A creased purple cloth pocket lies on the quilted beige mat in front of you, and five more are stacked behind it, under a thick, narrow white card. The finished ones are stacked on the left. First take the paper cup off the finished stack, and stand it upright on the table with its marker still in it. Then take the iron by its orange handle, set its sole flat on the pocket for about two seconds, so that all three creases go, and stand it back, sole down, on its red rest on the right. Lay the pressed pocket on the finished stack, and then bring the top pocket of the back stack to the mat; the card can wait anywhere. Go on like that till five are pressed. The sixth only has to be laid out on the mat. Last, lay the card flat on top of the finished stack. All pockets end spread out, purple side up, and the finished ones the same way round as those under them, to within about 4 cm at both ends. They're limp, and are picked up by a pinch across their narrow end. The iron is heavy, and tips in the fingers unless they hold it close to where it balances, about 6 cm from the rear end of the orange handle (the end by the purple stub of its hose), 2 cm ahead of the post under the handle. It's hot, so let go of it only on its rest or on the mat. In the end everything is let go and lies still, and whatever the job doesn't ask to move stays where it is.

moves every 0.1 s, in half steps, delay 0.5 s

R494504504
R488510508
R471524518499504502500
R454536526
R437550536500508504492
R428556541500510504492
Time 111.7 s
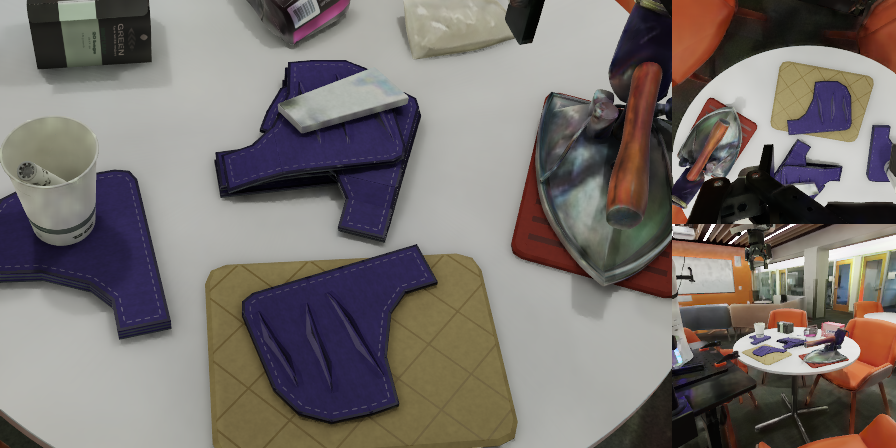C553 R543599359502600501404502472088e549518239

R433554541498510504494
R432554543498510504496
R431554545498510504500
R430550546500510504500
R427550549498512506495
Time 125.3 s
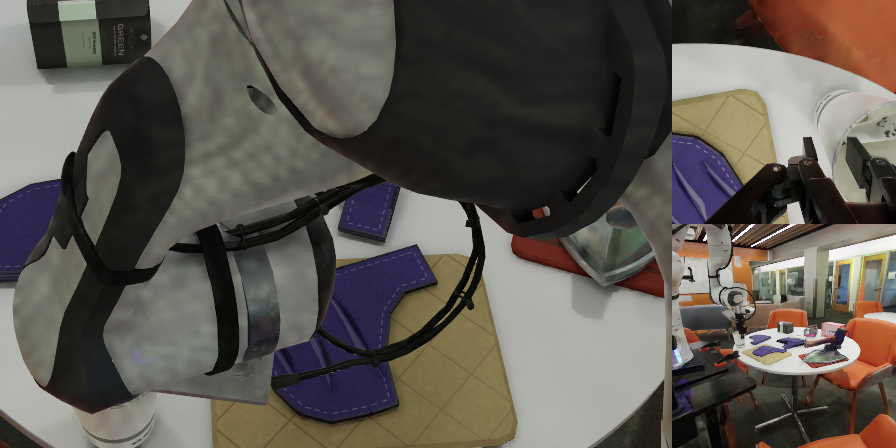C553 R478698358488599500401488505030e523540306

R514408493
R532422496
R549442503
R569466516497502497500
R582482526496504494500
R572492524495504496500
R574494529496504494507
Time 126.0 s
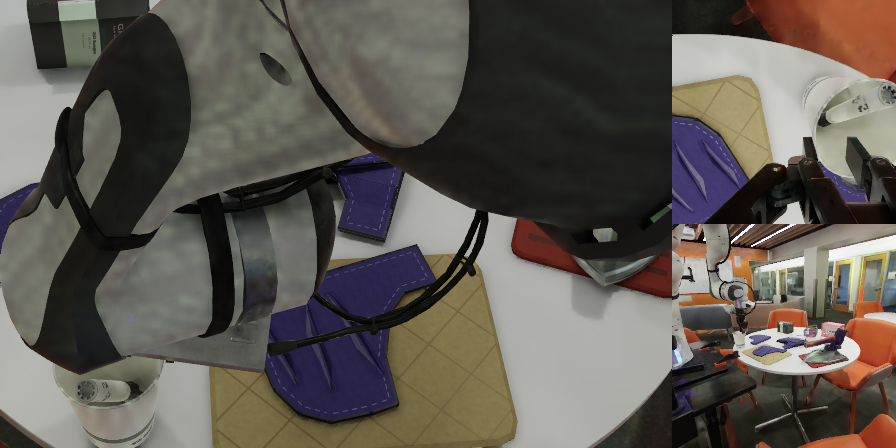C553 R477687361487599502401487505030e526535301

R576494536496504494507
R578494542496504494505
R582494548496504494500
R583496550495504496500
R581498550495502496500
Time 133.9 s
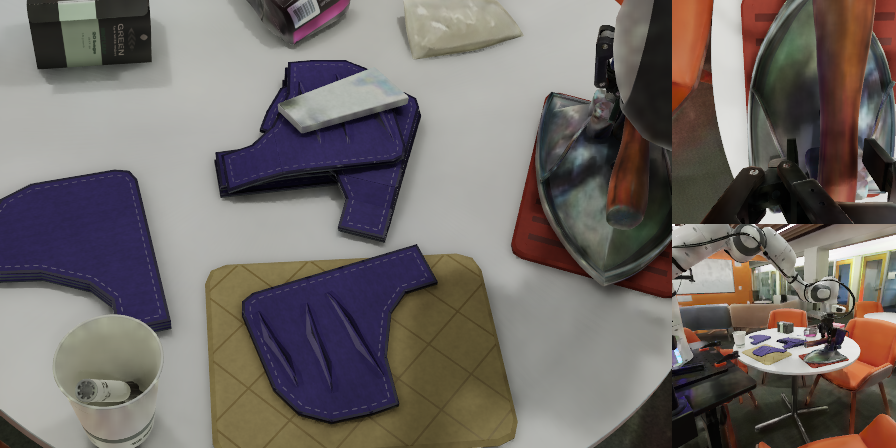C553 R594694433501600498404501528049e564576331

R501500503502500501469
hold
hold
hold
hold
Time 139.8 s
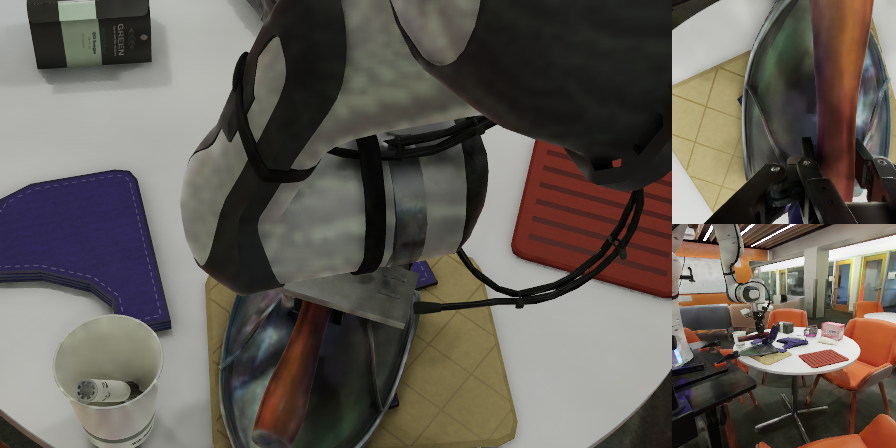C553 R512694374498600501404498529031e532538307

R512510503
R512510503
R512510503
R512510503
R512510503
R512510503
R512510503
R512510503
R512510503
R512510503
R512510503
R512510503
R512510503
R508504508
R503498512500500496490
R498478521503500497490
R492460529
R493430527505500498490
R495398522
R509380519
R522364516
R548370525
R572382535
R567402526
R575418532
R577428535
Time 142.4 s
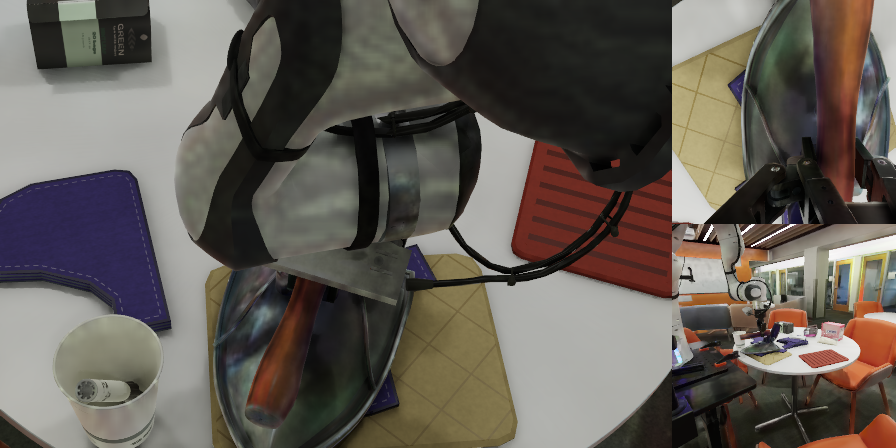C553 R510691379498600502404497529031e532538307

R574432540
R579434549
R582438557
R580440558
R581442560501496498490
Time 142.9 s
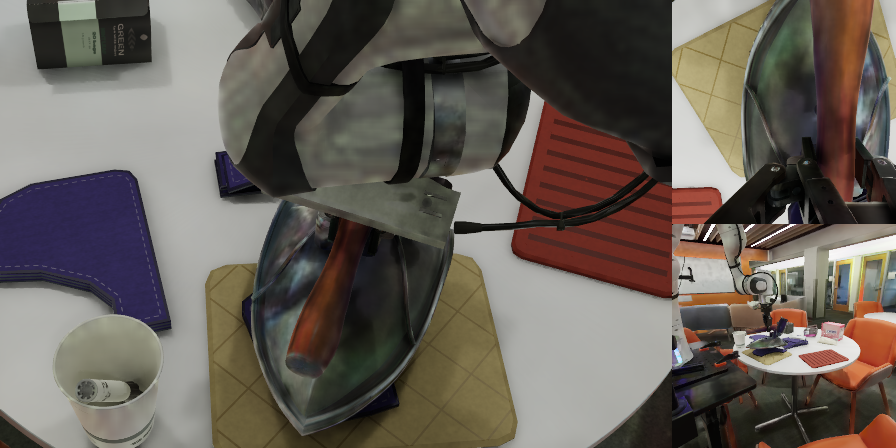C553 R521682386499600503405498531031e537535304

R578442561
R575440560
R576440561
R578438561
R576438561
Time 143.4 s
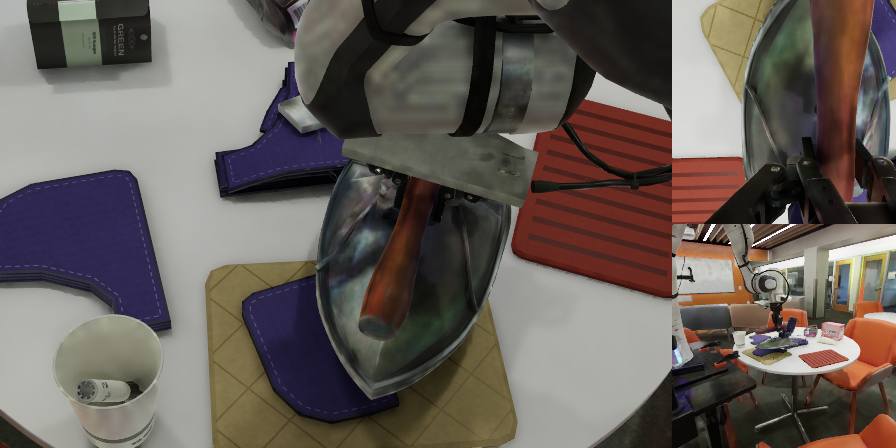C553 R536681395500600503405499530031e541537307

R578438561
R577438563
R576436562
R577436563
R579436566501496498490
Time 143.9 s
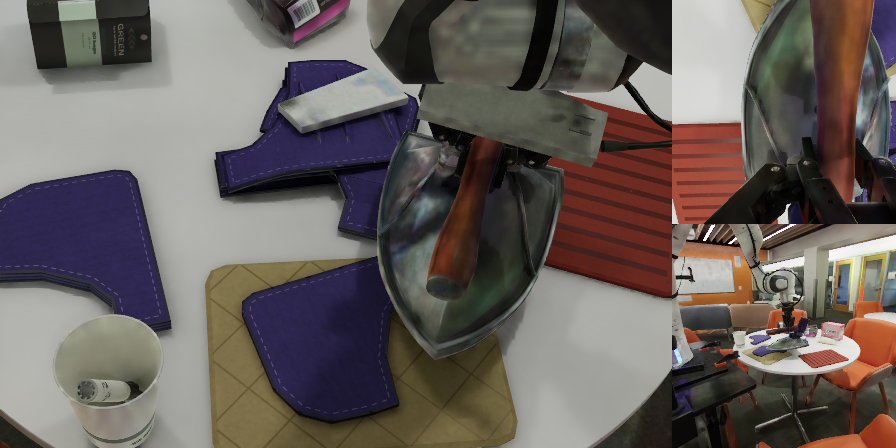C553 R550681405500600504405499530031e546541312

R577436563
R577436565
R579434566
R577434565
R580432567
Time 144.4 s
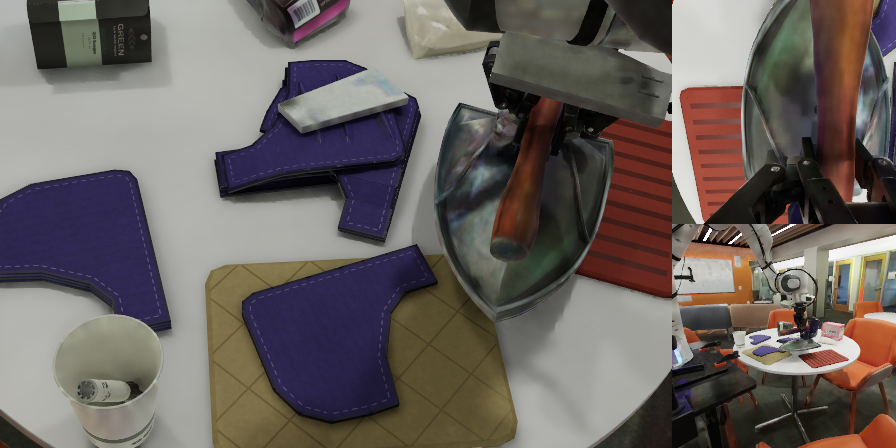C553 R565681415500600504405499530031e551547317

R581432569
R571432563
R564442560
R558450557
R543470547
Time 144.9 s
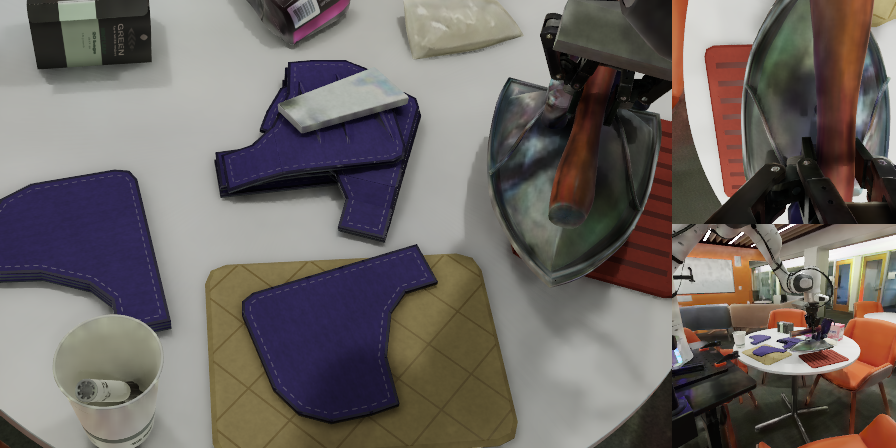C553 R579681425501600504405500531031e557555322

R530484537
R517498527
R507502520
R503500512
R504492510500496500490
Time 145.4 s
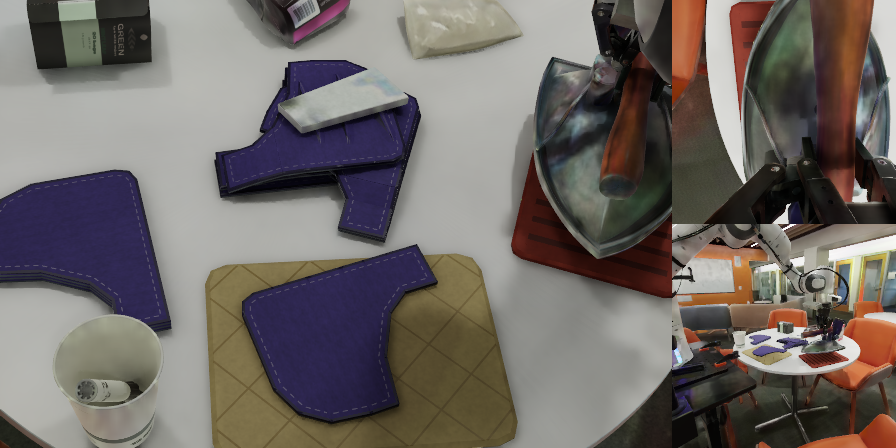C553 R591682434501600504405499531031e562564327

R505476513
R503470508498496499490
R502478505
R503484503496494500490
R504490502496494500490
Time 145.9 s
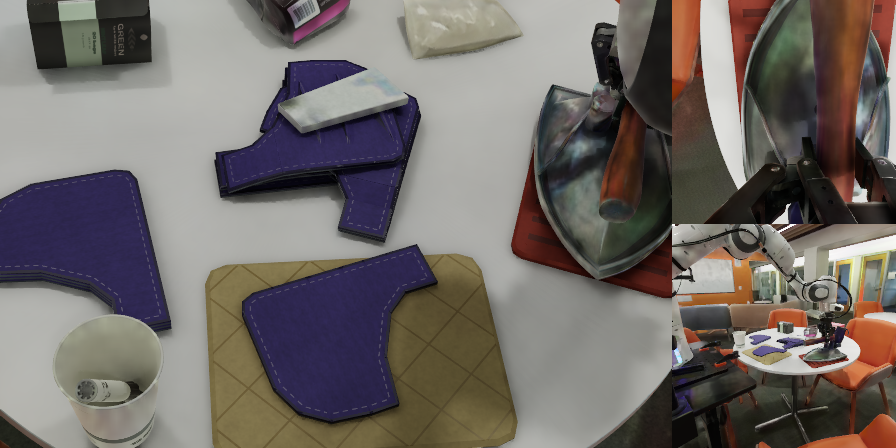C553 R593695434501600503405500531031e564573330

R503496499496494500490
R503496499496494500490
R503502497496494500490
R504508495496494500490
R505512493496494500490
R505512493496494500490
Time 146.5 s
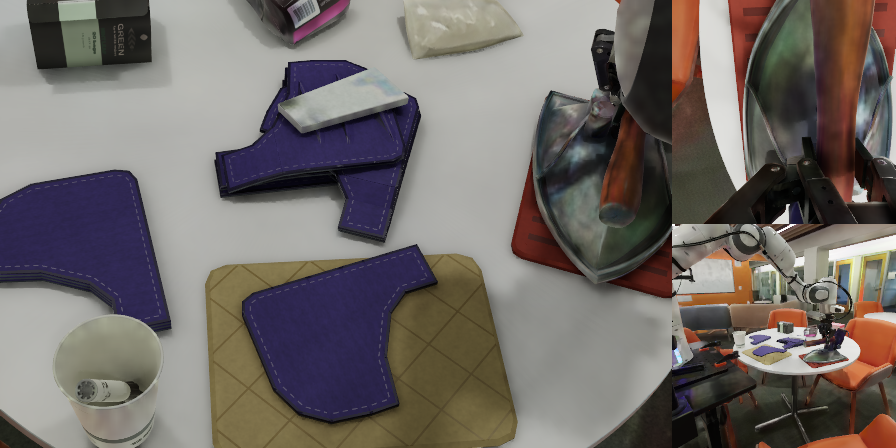C553 R593695434500600502405500531031e564574331

R505512493496494500490
R505512493496494500490
R505512493496494500490
R505512493496494500490
R505512493496494500490
R505512493496494500490
R505512493496494500490
R505512493496494500490
R505512493496494500490
R505512493496494500490
R505512493496494500490
R505512493496494500490
R505510493496494500539
R505510493496494500539
R505510493496494500539
R503506493496496500530
R501492494496498500520
R498478495496498500511
R498452495
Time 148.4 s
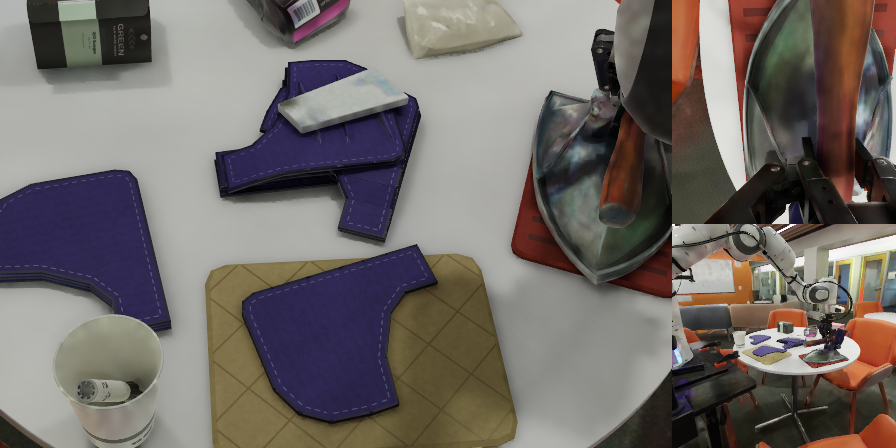C553 R593695434500600502405500531040e564575331

R496430494
R487416486496494500500
R477406477496490500500
R461418464494474499500
R448432450494460499500
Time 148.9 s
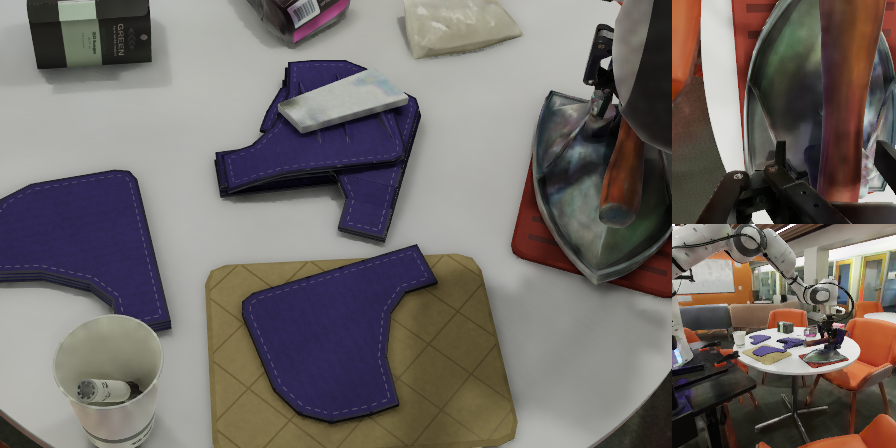C553 R594695435500600502404499529070e564576331

R437450439494452498500
R434460431494446498500
R435466429495444496500
R436468430497442497500
R438472430498442495505
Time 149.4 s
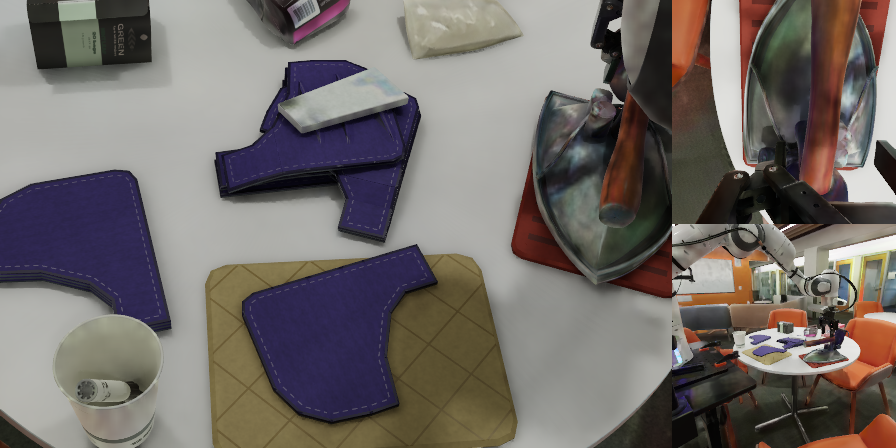C553 R591684437499600502402499519070e563570329

R438474430500442496505
R438480430500442496505
R438482430500442496500
R440488431500442496500
R441492434500442496500
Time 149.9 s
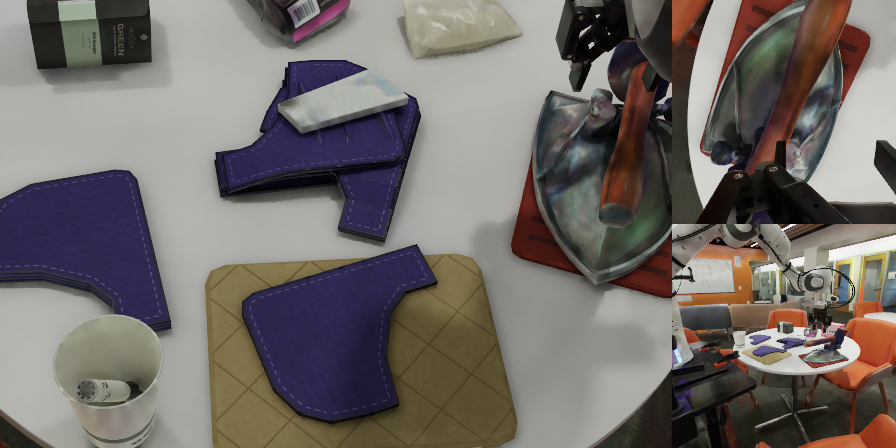C553 R580680431498600500401498485071e561561326

R443498435502442496500
R445502435502442496500
R447506436502442496500
R449508437502440496500
R451512440502440496505
